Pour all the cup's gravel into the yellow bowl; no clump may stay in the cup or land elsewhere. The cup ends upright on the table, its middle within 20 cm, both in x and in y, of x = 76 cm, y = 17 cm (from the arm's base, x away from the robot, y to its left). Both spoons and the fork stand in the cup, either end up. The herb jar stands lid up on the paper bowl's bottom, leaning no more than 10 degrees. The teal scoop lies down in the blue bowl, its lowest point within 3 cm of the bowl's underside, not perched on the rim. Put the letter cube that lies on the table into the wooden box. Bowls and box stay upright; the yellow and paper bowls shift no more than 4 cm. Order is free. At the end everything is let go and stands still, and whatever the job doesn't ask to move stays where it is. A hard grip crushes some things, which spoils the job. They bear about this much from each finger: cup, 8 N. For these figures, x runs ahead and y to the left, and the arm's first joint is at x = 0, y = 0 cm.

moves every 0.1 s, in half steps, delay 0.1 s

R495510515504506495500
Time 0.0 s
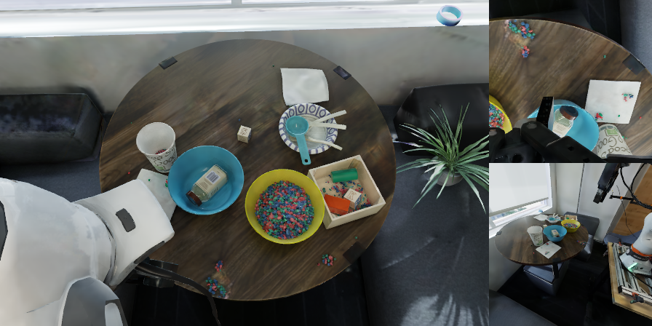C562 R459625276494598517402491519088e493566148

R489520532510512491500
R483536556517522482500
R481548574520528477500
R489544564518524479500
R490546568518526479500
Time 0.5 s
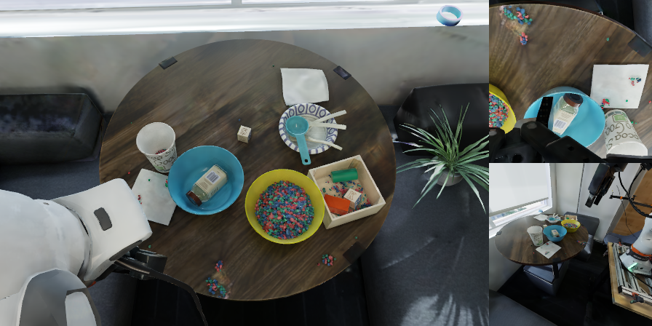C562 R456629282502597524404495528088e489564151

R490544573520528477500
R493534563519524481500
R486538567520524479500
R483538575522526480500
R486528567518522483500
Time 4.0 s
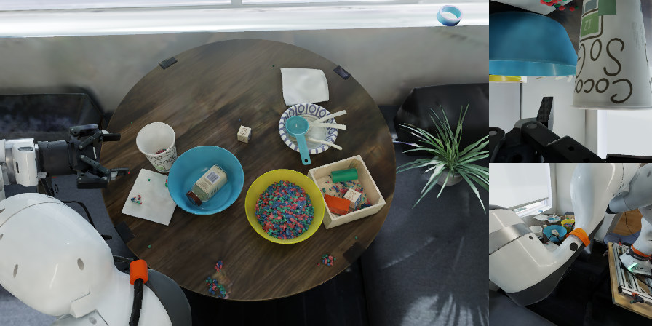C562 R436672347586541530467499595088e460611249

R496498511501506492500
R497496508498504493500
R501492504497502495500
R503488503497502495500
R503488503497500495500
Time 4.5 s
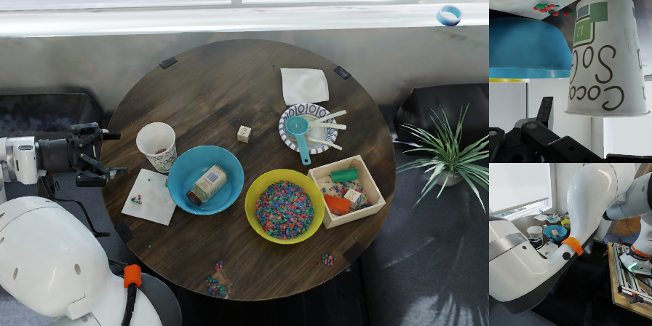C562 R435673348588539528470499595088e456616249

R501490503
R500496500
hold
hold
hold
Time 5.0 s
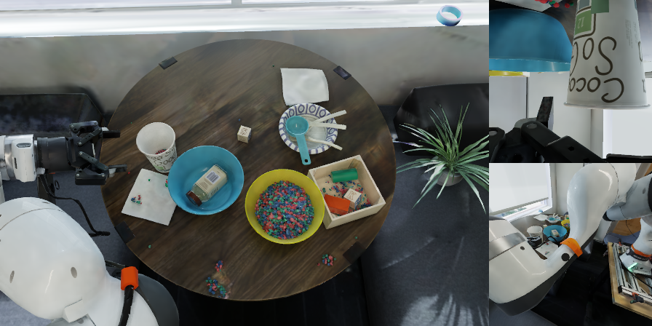C562 R435672349588538528470500595088e455617249

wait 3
R512508508
R525518515
R542532525
R557544532
R560550535
R557548532
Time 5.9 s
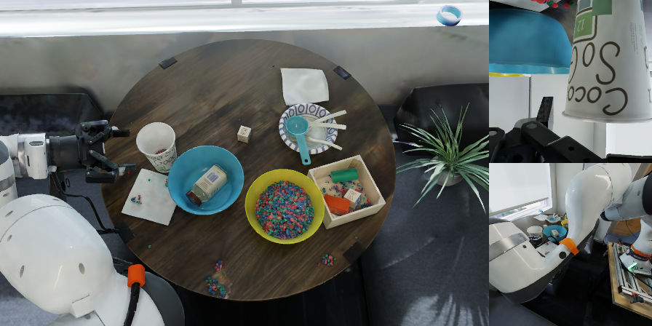C562 R441675351589537526472501596088e457618250

R541536522
R531528515
R524522510503496503500
R521520507505496504500
R521518507505496504500
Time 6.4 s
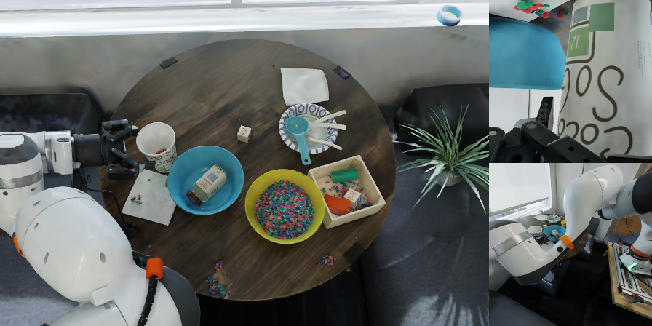C562 R449680355590537525472503596088e461619253

R519518506505494504500
R519516506503494503500
R519514506503494503500
R519510506505494504500
R515508505505494504500
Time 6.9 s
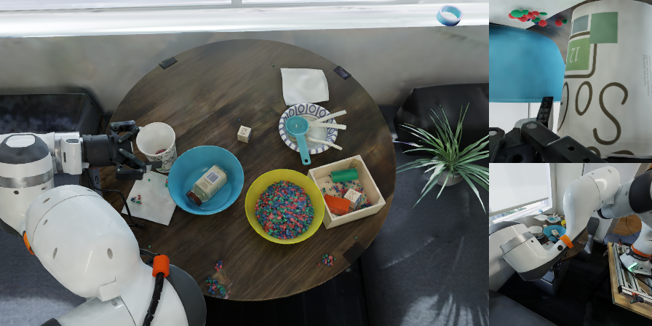C562 R452683356590537525473503596088e462619254

R511504504505494504500
R506502502506494502500
R504500501506494502500
R502500501505494504500
hold
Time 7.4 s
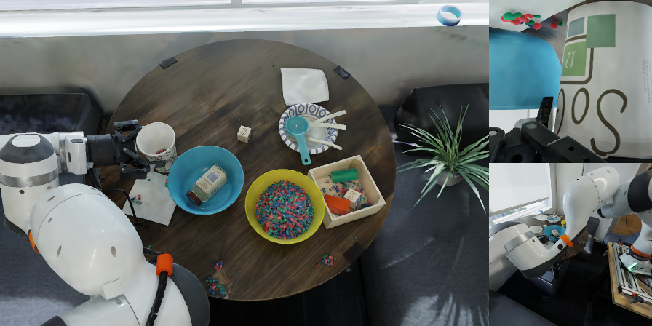C562 R453683357589537526472501596088e464618254

R503504492
R500512487
R496516486
R496516488
R494510492
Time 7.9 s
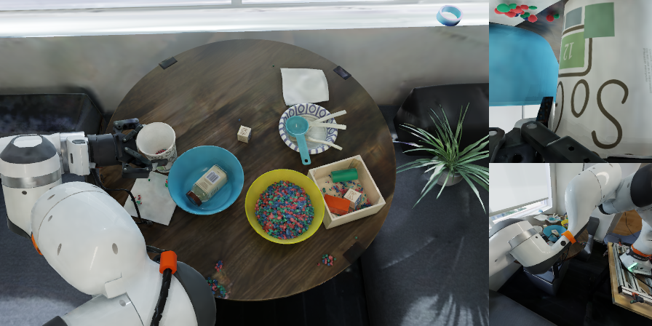C562 R454683357588537529469499595088e466615254

R497504497
hold
hold
hold
hold
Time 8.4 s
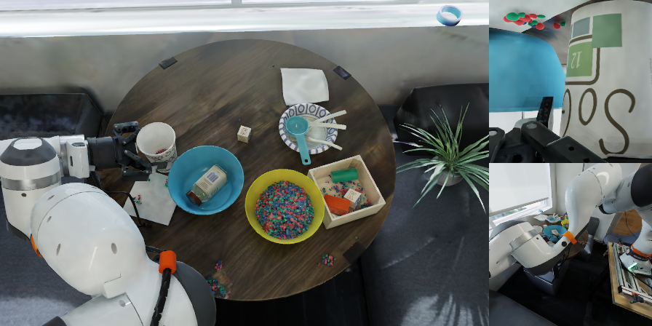C562 R454683356588537528469500595088e466615254

hold
R499502504
R499502504
R499502502
R499504502
R497504501
R497504501
R497506501498502499489
R497504501498500499489
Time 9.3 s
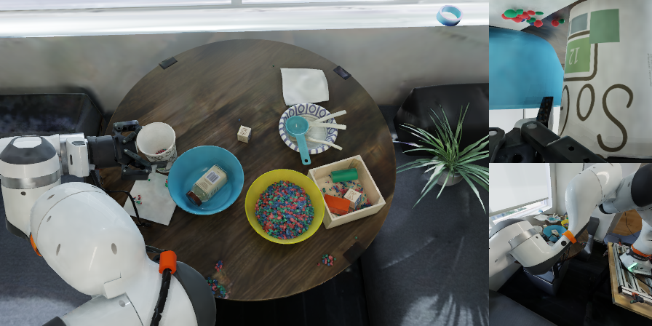C562 R454683357588538528470499595088e466615254

R497504501499500497492
hold
hold
R500496500
R503494499
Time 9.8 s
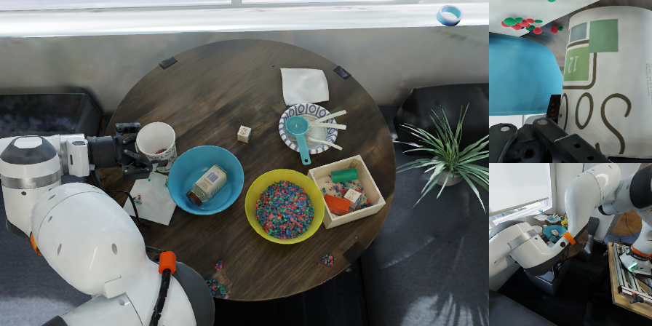C562 R453684357588539528470500595078e465616254

R504494499
R504494499
R504494499
R503450499
R501404498
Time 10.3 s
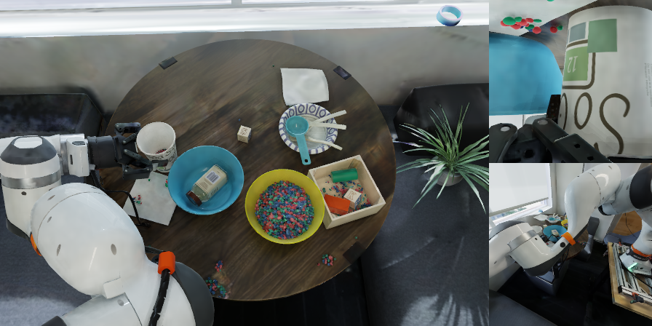C562 R453684357588538527470500595078e465615254

R501364498
R499340497
R501358492
R502388488
R503436486
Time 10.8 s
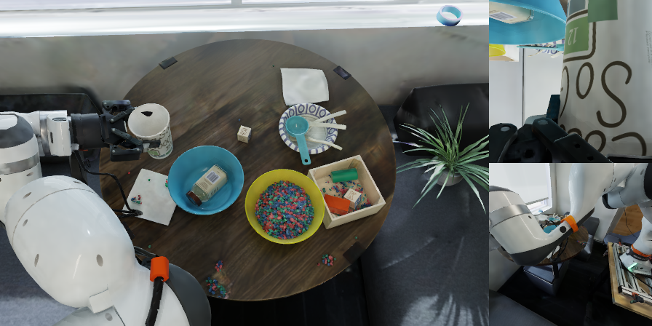C562 R453662358589537528470500595078e465608251

R504474489
R506496489
R506502489
R505502491
R503502491
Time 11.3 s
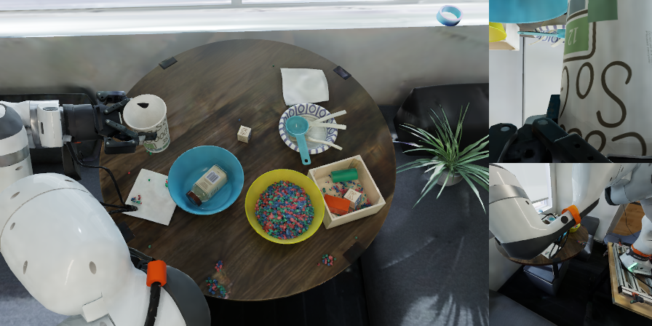C562 R453656358588537528470500595078e465605249

R503500491
R503498492
R502496494
R503494497
R503494497
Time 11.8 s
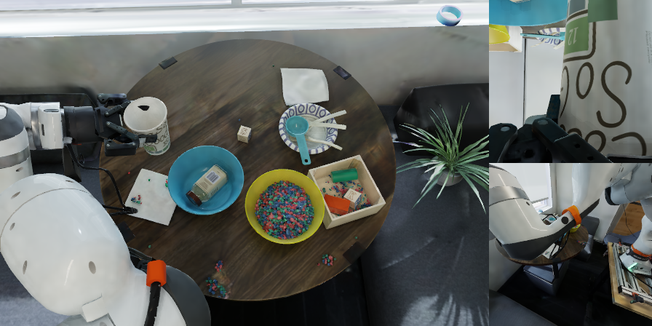C562 R453657357589537527470501595078e465604249

R503496499
hold
hold
hold
R501504503
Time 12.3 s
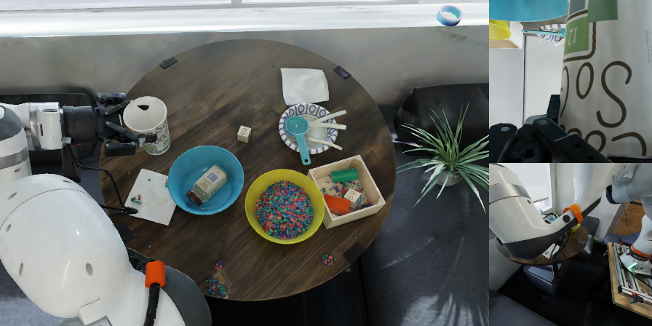C562 R453656356589537528470501595078e466603249

R499504502
hold
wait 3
R514500490496498501500
R530496479490498499500
R555492464483496494500
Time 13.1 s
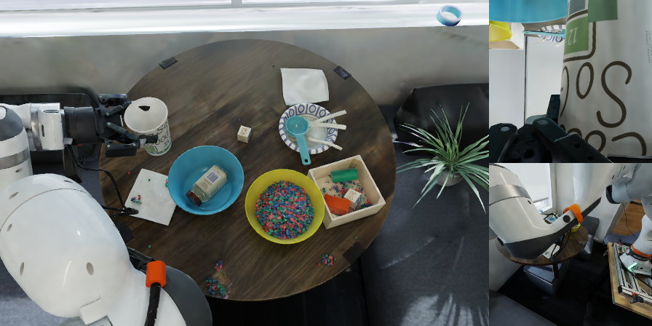C562 R454656356589537527471501596078e467602248

R570484454477492492500
R574482449473490491500
R576482443472488488500
R577482442470486488500
R576486439470486488500
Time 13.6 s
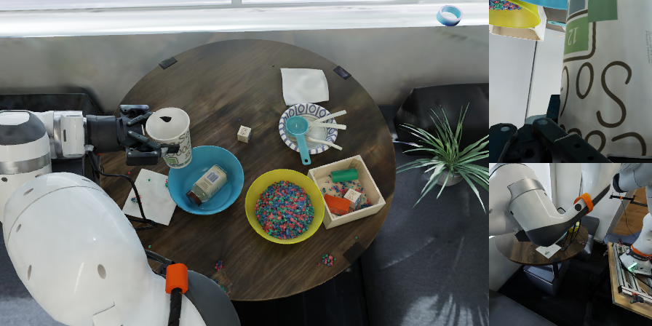C562 R467655348591536522471515595078e475593245

R554488453478486490500
R554488453477486492500
R557490452475486492500
R564490448472486490500
R547488461477488492500
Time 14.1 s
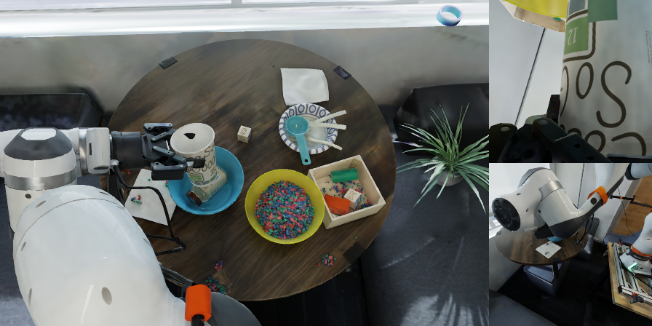C562 R481655338592534520469530590078e482582238

R550488460477488492500
R550488458475486492500
R558488452473486491500
R543486466479486493500
R546486465479486493500
